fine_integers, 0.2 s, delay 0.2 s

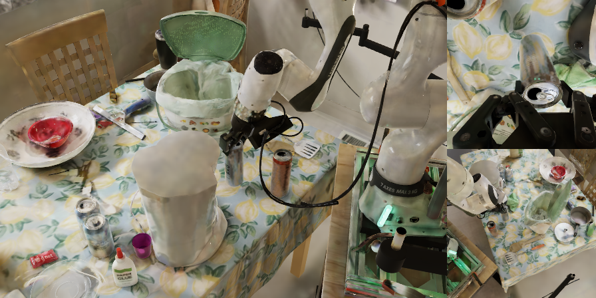R 436 -78 164, 27 -14 -95, 51 86 1, 56. Camera 198 908 1058, 20 -72 -66, -96 -26 0
43608,-7829,16403,7480,27362,-976,5645

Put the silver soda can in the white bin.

45874,-10457,23839,9355,26794,-1506,5587
